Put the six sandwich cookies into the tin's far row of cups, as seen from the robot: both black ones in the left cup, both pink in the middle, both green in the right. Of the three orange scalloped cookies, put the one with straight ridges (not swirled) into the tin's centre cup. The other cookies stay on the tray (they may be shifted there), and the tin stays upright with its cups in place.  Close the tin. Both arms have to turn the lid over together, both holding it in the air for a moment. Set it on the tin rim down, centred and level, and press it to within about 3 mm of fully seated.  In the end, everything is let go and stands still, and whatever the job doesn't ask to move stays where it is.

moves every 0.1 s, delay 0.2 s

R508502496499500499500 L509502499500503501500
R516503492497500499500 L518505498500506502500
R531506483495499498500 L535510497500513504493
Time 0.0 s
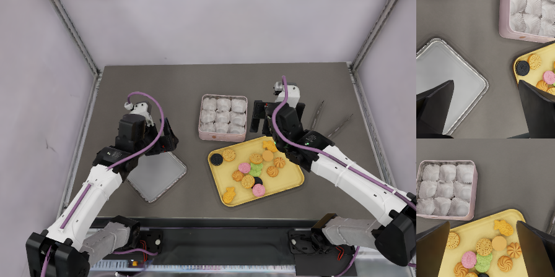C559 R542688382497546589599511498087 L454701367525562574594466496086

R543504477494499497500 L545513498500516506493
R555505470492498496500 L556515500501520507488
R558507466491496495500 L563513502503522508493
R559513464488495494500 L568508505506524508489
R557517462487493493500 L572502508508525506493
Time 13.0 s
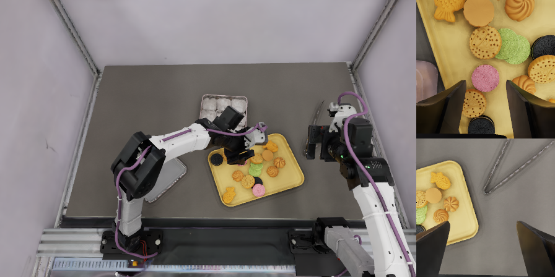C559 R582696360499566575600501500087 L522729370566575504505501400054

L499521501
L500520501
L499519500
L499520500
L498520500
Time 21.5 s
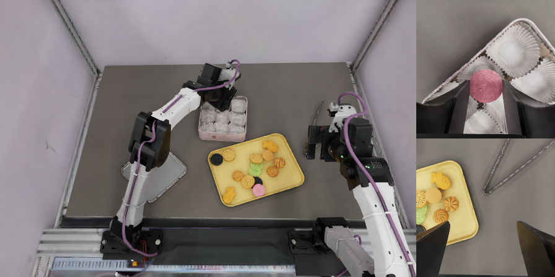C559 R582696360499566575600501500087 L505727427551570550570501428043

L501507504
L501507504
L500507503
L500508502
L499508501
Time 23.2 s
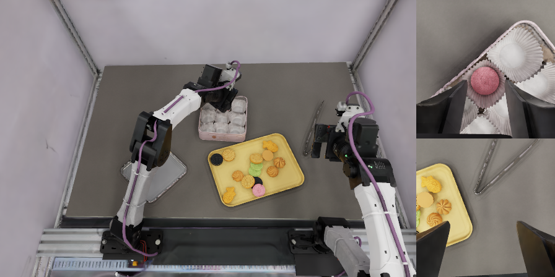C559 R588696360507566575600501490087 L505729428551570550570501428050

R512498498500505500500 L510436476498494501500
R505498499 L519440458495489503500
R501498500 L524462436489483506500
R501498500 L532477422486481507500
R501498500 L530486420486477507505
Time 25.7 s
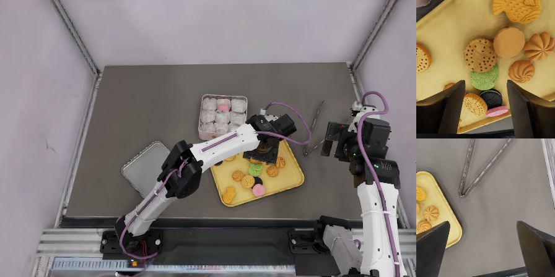C559 R595696359515566573598501479087 L533728363508594534597500477056

L500494499
L501494499
L501495499
L501497499
hold
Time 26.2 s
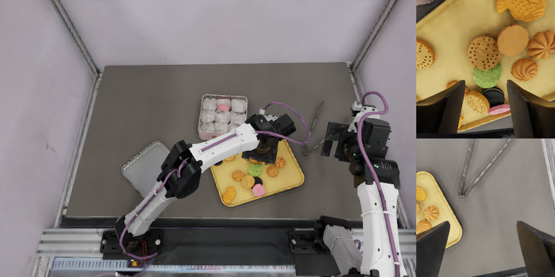C559 R595696359515566573598501479087 L532727363507594534597501477056

L501502499
L501503499
L501503500
L501503500
L500503500
L500503500
L500503500
L500503500
L501505500503500500500
L501507500506499499500
L501508501511497498500
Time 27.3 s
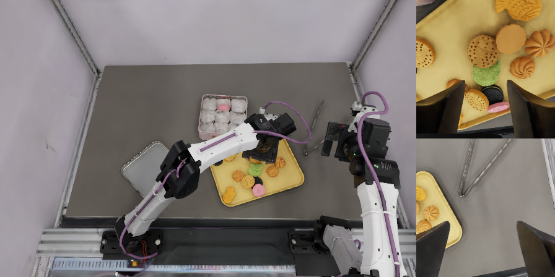C559 R595696359515566573598501479087 L532726363508594534597500477056

L505502504516495495500
L509498509517495493500
L512498512515496492500
L511500514512496493500
L508501513509496494500
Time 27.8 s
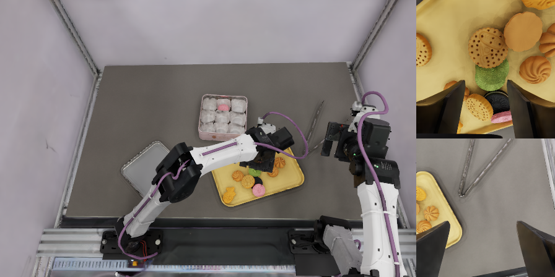C559 R595696359515566573598501479087 L530733360505591541597504478056

L506500511507497495500
L506499510506497496500
L505498509505498496500
L505499508505498497500
L503501507504498498500
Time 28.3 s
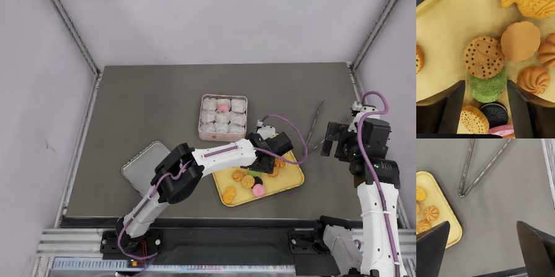C559 R595696359515566573598501479087 L532737361508588546598502480056

L502499506504498498500
L502498506503498498500
L501498505503498499500
L501497505503498499500
L501497505503498499500
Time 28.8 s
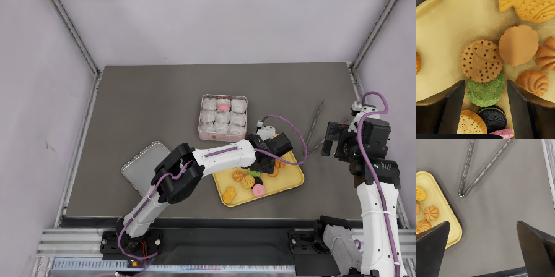C559 R595696359515566573598501479087 L532738362509588547598501480056

L501497505503499499500
L501497504
L501498503
L501497502
L501498501
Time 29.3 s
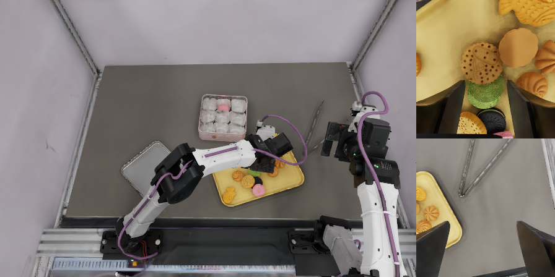C559 R595696359515566573598501479087 L532738362509587549598501481056

L500498501
hold
hold
hold
hold
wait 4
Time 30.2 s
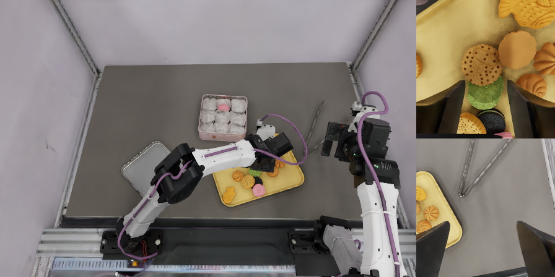C559 R595696359515566573598501479087 L533737363509586550598501481056

hold
hold
L500501499500500500460
L500500499500500500460
L500501499500500500460
L500501500500500500460
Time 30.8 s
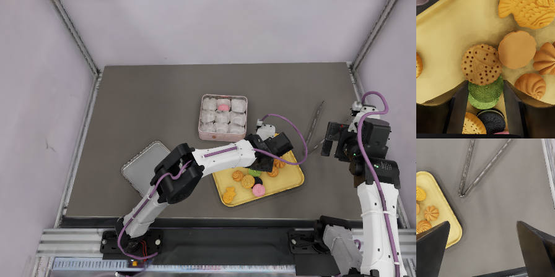C559 R595696359515566573598501479087 L533737363509586550598501481044

L500501500500500500460
L500500500500500500460
L500496493
L500492486
L500482482
L500472482
L498456488
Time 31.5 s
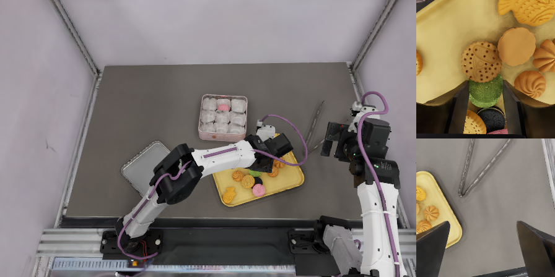C559 R595696359515566573598501479087 L533736361510586550598500481043

L497443496
L494439521504504499490
L488444539507511498490
L479463558509519499490
L478477575510523498490
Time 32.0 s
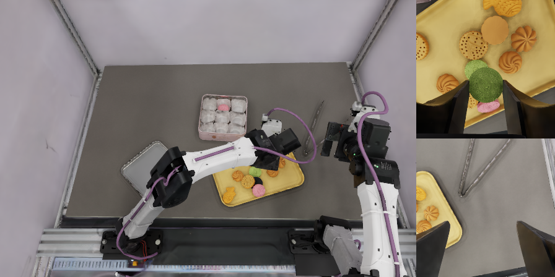C559 R595696359515566573598501479087 L535720359514585551597497478043

L483488582512528497490
L490493581512531496490
L497492578513534494490
L502488578514536492490
L503493580515537492490
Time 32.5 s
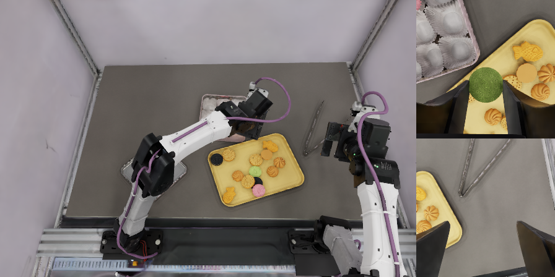C559 R595696359515566573598501479087 L523711387527578556591499458043

L505499583516538492490
L506518573513531494490
L507532560509525495490
L510536539505518497490
L513532526503514497490
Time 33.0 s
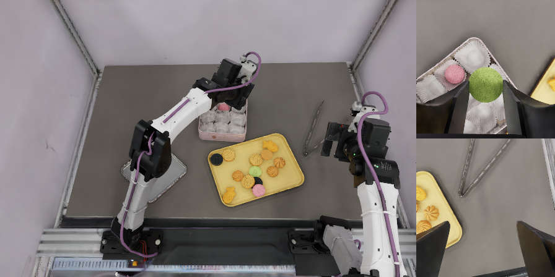C559 R595696359515566573598501479087 L517709418550567555573501432043

L513519515503510496490
L512507512504507496490
L509502511504505496490
L507503510503505496490
L506504509502504497490
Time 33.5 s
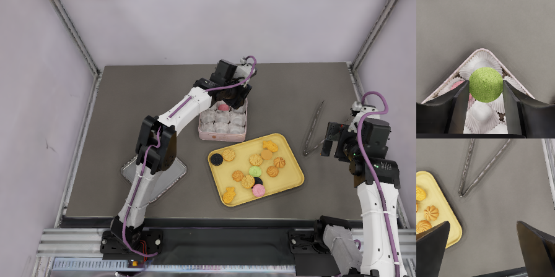C559 R595696359515566573598501479087 L519718424556566550566502425043

L506505508501504497490
L505506507501503498490
L503507505
L501505502
hold
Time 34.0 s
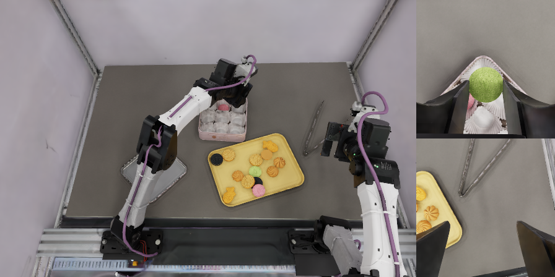C559 R595696359515566573598501479087 L520718426559564550564502423043

L501498500
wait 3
L499507501
L499514501
L499519501
L498524500
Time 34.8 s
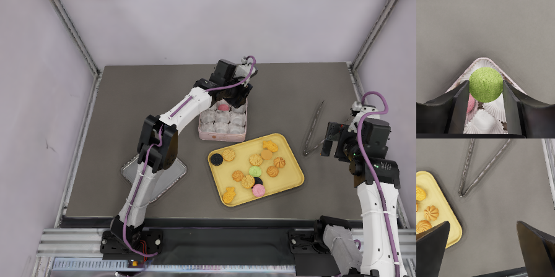C559 R595696359515566573598501479087 L521719427560563550563502422043

L496527498497500501490
L496526497497500501490
L496525497497500501490
L496523497497499501490
L497522497
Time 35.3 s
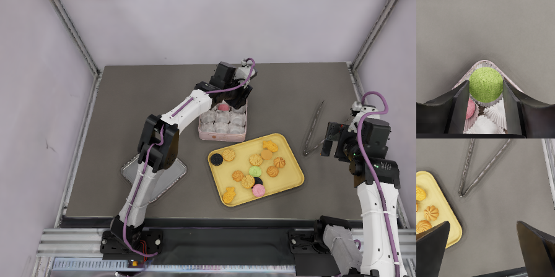C559 R595696359515566573598501479087 L521722428561561551563502422043

L497523496497500502490
L497521495497500502490
L497519495497500502490
L496516495497500502490
L496515495497499502490
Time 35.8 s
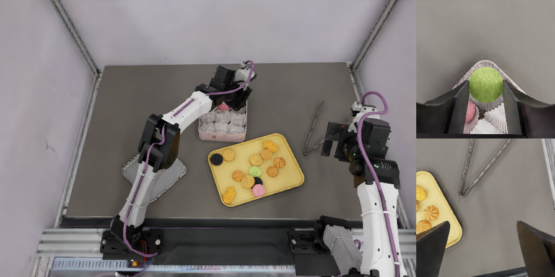C559 R595696359515566573598501479087 L521725428561561551563502422043

L496515495497499502490
L496515495497500502490
L496513495497500502490
L498507497
L499504499
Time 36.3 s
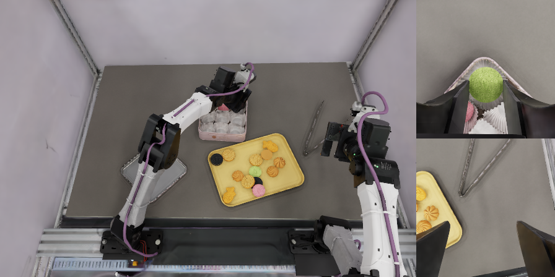C559 R595696359515566573598501479087 L521728427560562550563501422043

L499502499
L499502499
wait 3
L499501499500500500514
L499501499500500500507
L500500500500500500507
L501496502
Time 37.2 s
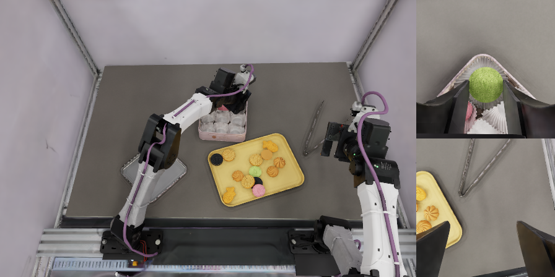C559 R595696359515566573598501479087 L520729427560564549563501422047

L501495502
L501495502
L501495502
L498485500
L495475497
L495457496
L496438494
L502434475500494500500
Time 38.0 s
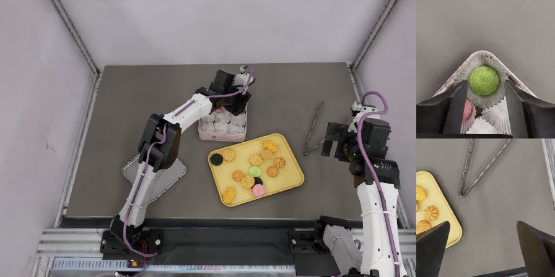C559 R595696359515566573598501479087 L519730426559565548563501422050

L508436456500489500500
L511456433498484501500
L518477419495481502500
L520495417494479502505
L516502425495475501505
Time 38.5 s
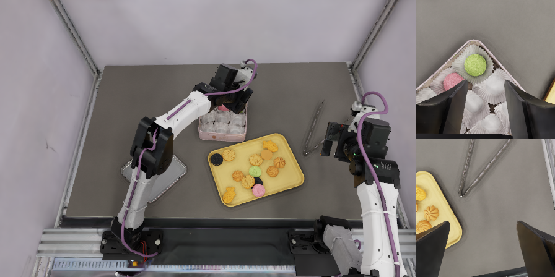C559 R595696359515566573598501479087 L519716415553567552569501427050

L510502432496473501506
L508497434498471500500
L507494435498470500500
L504497433498470501500
L502505437498475502500
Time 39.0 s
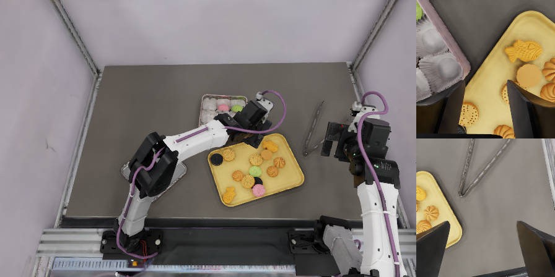C559 R595696359515566573598501479087 L529721383539575554582500442056

L497514444498479502500
L491516461500484502500
L488514475501487501500
L489505489503490501500
L492497496503492500500
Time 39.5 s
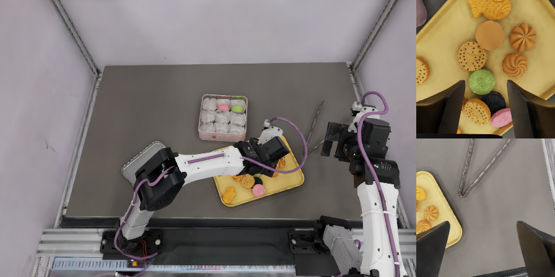C559 R595696359515566573598501479087 L534727359527578557591499458056

L495492500504494499500
L495491500504495499500
L496492500504496500500
L496492499504496500500
L496492499503497500500
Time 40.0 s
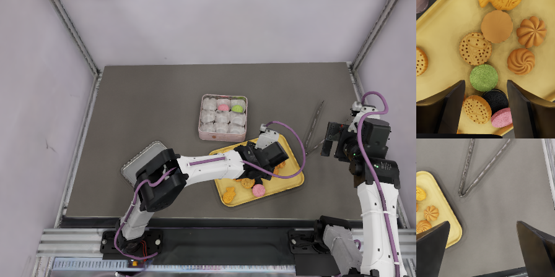C559 R595696359515566573598501479087 L532729358523578558593500463056

L497493498
L497494498
L497496499
L497500499
L497503499
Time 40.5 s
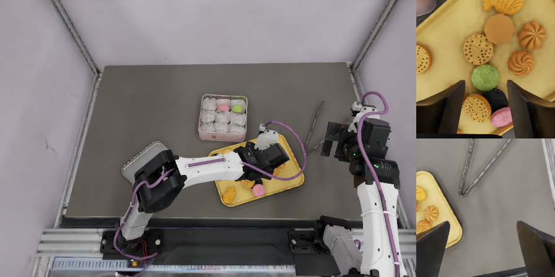C559 R595696359515566573598501479087 L532727358522575562594500466056

L498504499
L499503499
hold
hold
hold
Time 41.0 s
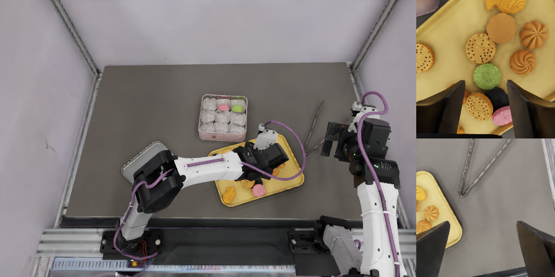C559 R595696359515566573598501479087 L531727358522576562594501466056

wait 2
L501509500
L502516500
L502521500
L504521501
L505521502
L506521502
L505522501
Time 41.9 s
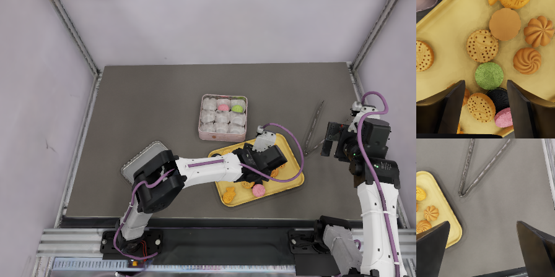C559 R595696359515566573598501479087 L530730357521576562594501466056

L504522501
L504522501
L504521501
L504518501
L503515501
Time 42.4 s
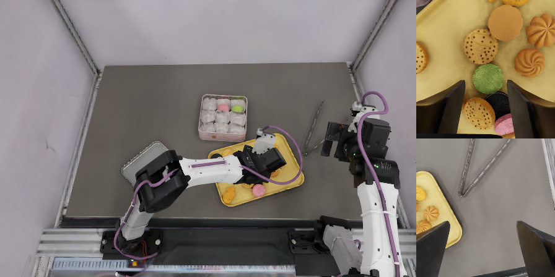C559 R595696359515566573598501479087 L531733357521576562594501466056

L503513501
L503512501
L503512501
L502511500
L501508500
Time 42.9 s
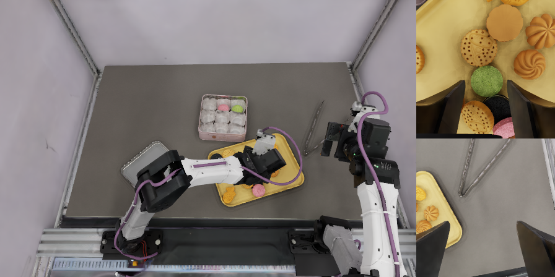C559 R595696359515566573598501479087 L531735358522575562594501466056

L501503499
hold
hold
hold
hold
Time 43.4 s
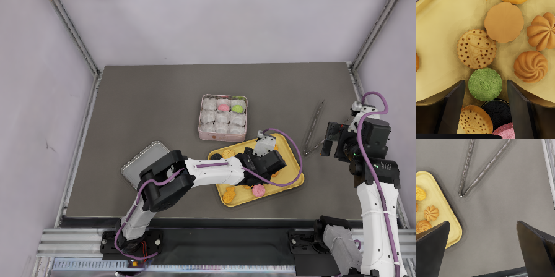C559 R595696359515566573598501479087 L532737358522576562594501466056

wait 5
L499501499499500500460
L499501499499500500460
L498501500500500501460
L498501499500500501460
L498501500500500501460
L498501500500500501460
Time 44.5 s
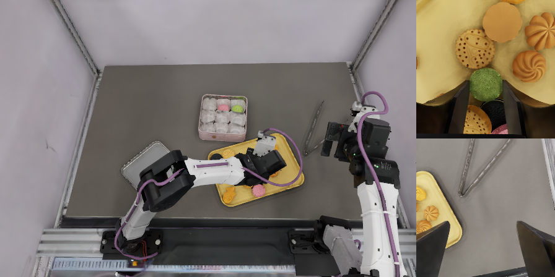C559 R595696359515566573598501479087 L532737358523576561594500466043

L498490500
L498478499
L498458501
L498437503
L499423521503505497490
L499416538505509494490
L492428561507514492490
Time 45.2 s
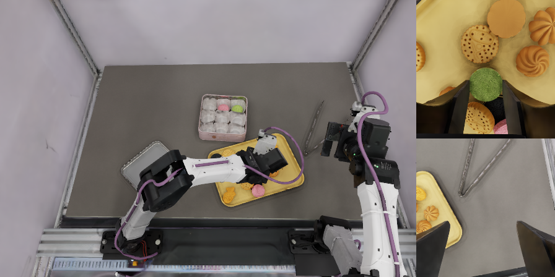C559 R595696359515566573598501479087 L531733357519578559594504465043

L487441578509517492490
L488454584510521492490
L495456585511524491490
L504453584513527489490
L508457585514528488490
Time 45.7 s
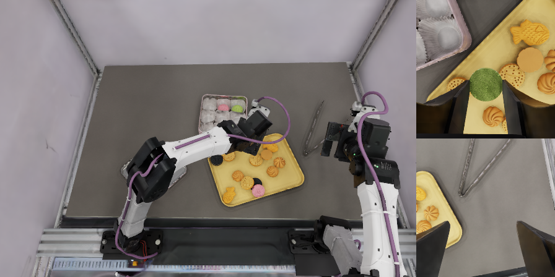C559 R595696359515566573598501479087 L523720379528578556588502453043

L505468584513528490490
L501475583513528491490
L502487573512524492490
L501498560510519493490
L504503539508513495490
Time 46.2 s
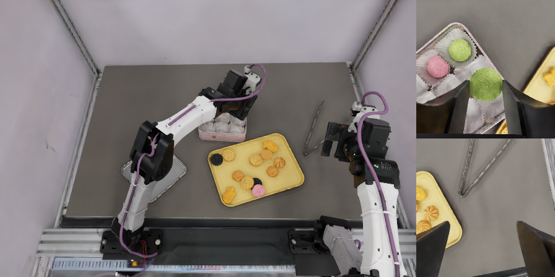C559 R595696359515566573598501479087 L520716412549570552573500432043

L507502526507510495490
L509489516507507495490
L510475516509504493490
L508467517510502492490
L507465518510501492490
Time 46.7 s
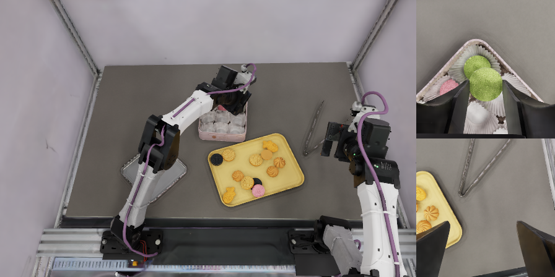C559 R595696359515566573598501479087 L518727422554571545565499424043

L506467517509501493490
L506468516508501494490
L505470514508501494490
L503478511506500496490
L500491504503500498490
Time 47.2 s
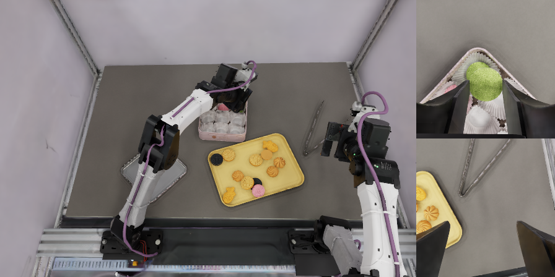C559 R595696359515566573598501479087 L520723425558567547563500423043

L500495500
L500496499
L499497498
L499497498
L499497498
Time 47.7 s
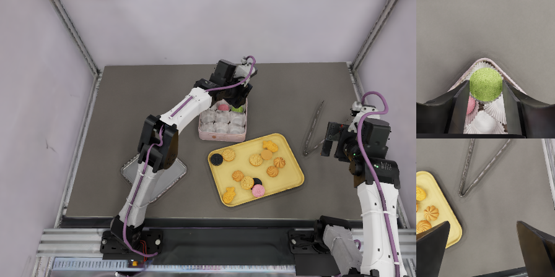C559 R595696359515566573598501479087 L520720427560563550563501423043

L499497498
L499497498
L499497498
L500497498
L500497499
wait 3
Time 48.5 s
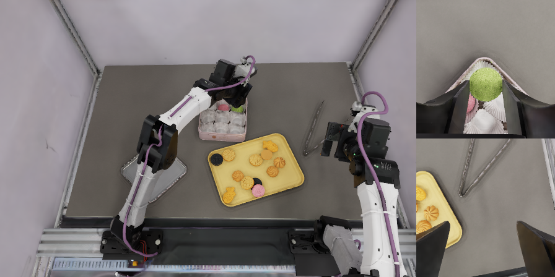C559 R595696359515566573598501479087 L520719427560563550563501423043

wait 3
L500509500
L500516500
L500521501
L500518502
L502513504
L502512504
L501515503
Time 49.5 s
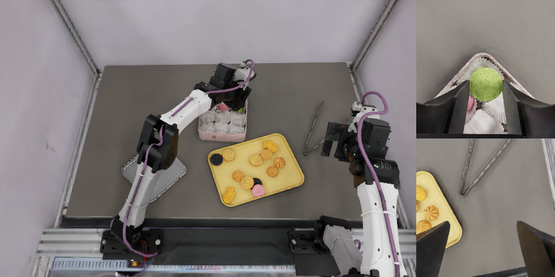C559 R595696359515566573598501479087 L520723426559564549563501423043

L500517502
L500518502
L501517502
L501515502
L501513502
